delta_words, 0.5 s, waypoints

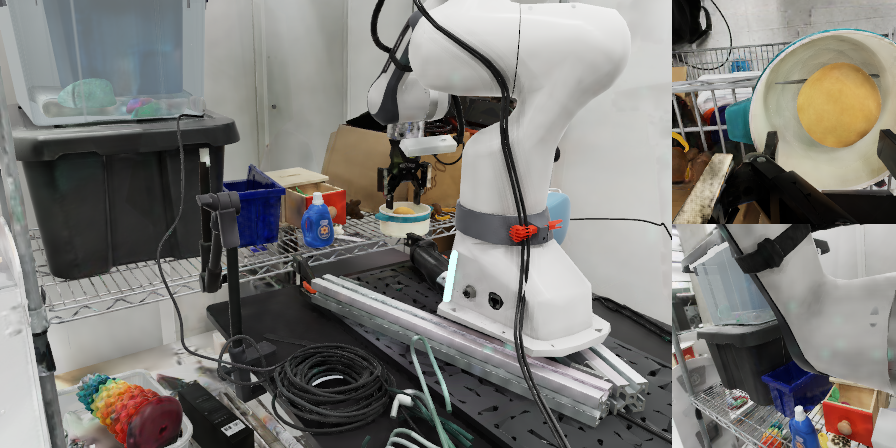R 165 394 1401, 1 100 3, -88 2 -48, 75. Camera 457, 0 30 95, 100 0 0

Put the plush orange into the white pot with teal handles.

R left 1 up 89 near 16 tipnear 2 close 1
